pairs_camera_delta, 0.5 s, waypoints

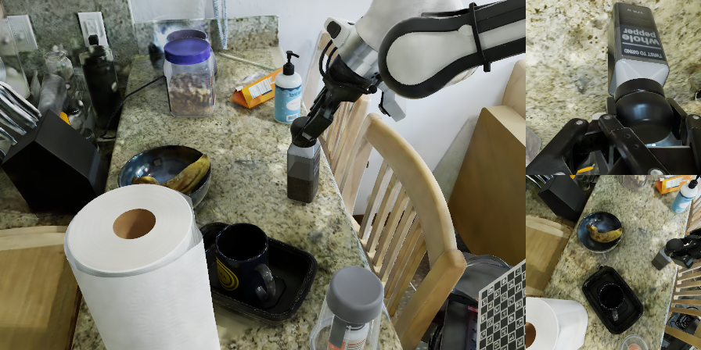R 77 -79 836, -46 61 65, -26 60 -75, 51. Camera 628, 0 -77 -63

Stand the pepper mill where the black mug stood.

position x=+9 y=+7 z=+6 rotation rx=+0.8 ry=+0.3 rz=+1.7 grip=-40
